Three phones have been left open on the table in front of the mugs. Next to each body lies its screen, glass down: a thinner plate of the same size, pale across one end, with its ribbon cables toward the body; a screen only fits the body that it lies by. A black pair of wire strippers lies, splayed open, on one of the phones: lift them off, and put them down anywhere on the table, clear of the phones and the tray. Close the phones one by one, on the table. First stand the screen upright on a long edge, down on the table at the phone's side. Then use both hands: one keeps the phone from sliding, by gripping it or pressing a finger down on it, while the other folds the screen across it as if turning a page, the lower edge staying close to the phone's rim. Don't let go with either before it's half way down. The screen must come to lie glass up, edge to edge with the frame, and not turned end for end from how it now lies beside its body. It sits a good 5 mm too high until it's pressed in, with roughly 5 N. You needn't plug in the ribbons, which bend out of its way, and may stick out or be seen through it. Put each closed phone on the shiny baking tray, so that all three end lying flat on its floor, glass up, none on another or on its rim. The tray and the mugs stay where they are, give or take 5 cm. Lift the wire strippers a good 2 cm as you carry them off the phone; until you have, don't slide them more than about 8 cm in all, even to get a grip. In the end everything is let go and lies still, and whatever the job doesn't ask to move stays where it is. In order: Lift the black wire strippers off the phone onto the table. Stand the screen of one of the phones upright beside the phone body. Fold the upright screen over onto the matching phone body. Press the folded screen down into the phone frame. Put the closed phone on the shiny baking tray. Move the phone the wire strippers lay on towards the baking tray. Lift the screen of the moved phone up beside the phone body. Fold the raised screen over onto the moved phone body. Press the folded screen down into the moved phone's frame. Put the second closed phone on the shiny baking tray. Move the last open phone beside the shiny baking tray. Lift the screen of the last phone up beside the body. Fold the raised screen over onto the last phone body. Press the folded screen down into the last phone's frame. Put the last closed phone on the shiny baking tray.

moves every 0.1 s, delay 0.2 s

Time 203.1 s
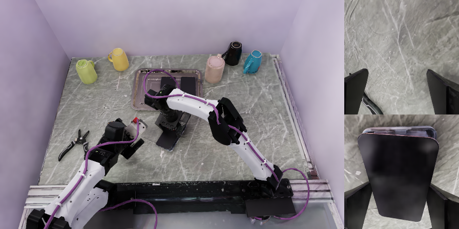C560 R496738366518598509587489453077 L446723352512570570571543445085

R493483509505497512490
R493483508505497510490
R495484507504498508490
R498485505503498507490
R500486504502499506490
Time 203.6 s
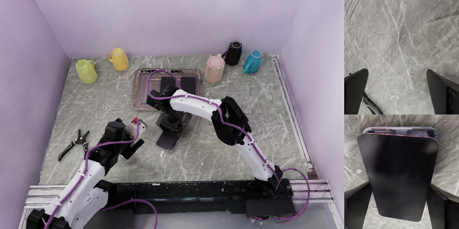C560 R496739366513598512588494453077 L446723352512570570571543445085

R502487504502499505490
R502488504502499504490
R502488504502499503490
R502488504501499503490
R502488504
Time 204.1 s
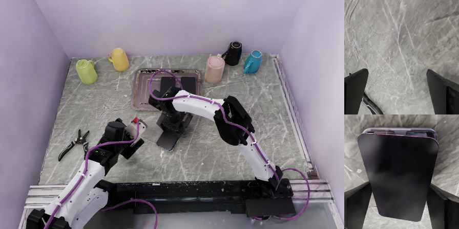C560 R496738366510599514588498453077 L446723352512570570571543445085

R502488504
R502488504
R502488504
R501489504
R500489504
R498489503
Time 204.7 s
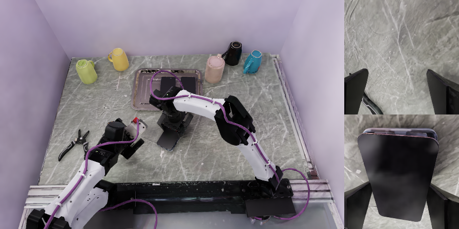C560 R497738366509599513588498453077 L446723352512570570571543445085

R498491501
R498494501
R498498500
hold
R499502499
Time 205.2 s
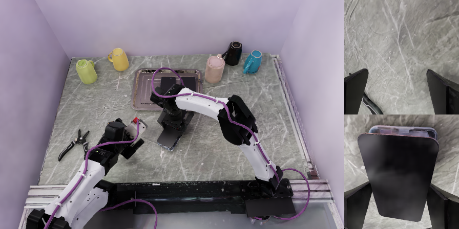C560 R497735367507599514589501454077 L446723352512570570571543445085

R499502500
R499502500
R499502500
R499502500
R499501500
R499501500
R499501500
R498501500
R498501500
R499502500
R500503499
R500504499
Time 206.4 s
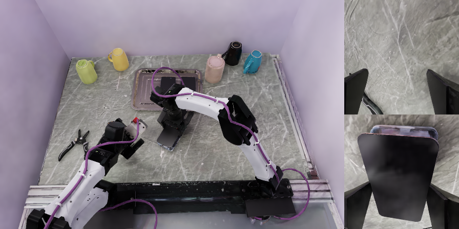C560 R497735367507599515589501454077 L446723352512570570571543445085

R500504499
R500506499
R500508500
R499510501
R499512501
R499512501
R500510501
R499508501
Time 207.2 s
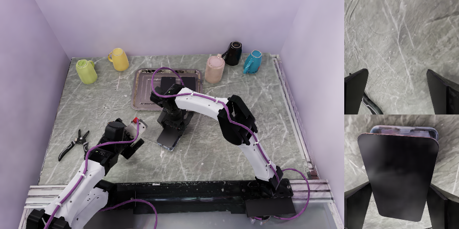C560 R497735367507599514589500454077 L446723352512570570571543445085

R499506501
R499506501
R499506501
R499506501
R500505500
R500505500
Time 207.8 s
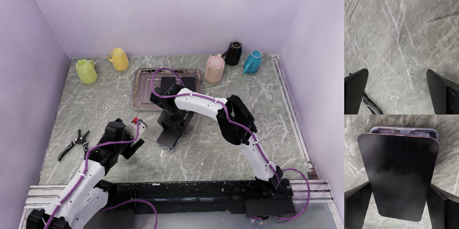C560 R497736367507599514589500454077 L446723352512570570571543445085

R501505500
R501504499
R502504499
R502504499
R502504499
R502504499
R503504499
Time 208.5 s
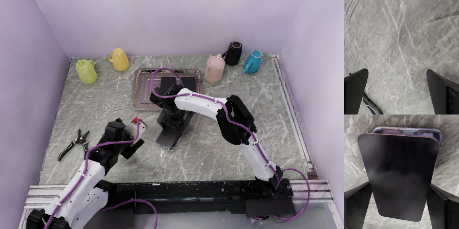C560 R496736367506599514589501454077 L446723352512570570571543445085

R503504499
R503504499
R503504499
R503504499500500498514
R503503499500500498509
R503503499500500498509
hold
R501497501
